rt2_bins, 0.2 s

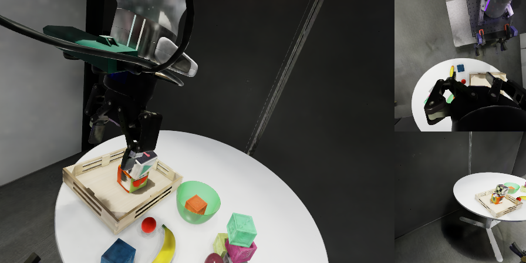R 347 -260 317, -19 2 -98, 20 98 -2, 88. Camera 124 -462 526, 88 26 -40, 38 -88 27

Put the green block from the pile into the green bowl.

0 137 113 125 127 125 115 0
